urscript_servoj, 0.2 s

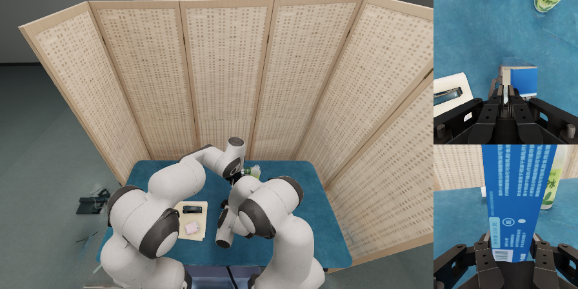R joints 24 19 15 -154 -126 115 125, 435 -75 69, 89 -18 -41, -20 -98 0, 45. L joints -6 1 -30 -123 1 124 -68, 444 -62 259, 0 0 -100, -21 -98 0, 6. Camera -101 -14 1144, 68 5 -73, 5 -100 -2
servoj([0.4165, 0.3320, 0.2629, -2.6829, -2.2031, 2.0117, 2.1855]) # right
rq_move(121) # right
servoj([-0.0971, 0.0262, -0.5199, -2.1438, 0.0099, 2.1679, -1.1880]) # left
rq_move(236) # left

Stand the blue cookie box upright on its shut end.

servoj([0.4158, 0.3323, 0.2633, -2.6828, -2.2029, 2.0111, 2.1825]) # right
rq_move(241) # right
servoj([-0.1068, 0.0804, -0.5253, -2.0940, 0.0505, 2.1645, -1.2386]) # left
rq_move(255) # left
